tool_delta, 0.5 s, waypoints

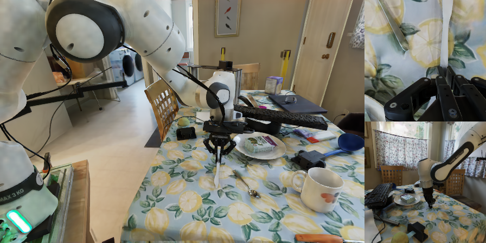R 122 465 585, -6 97 -21, -98 -2 21, 11. Camera 482, -2 43 90, 100 6 0

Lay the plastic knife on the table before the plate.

R503501500502501501489
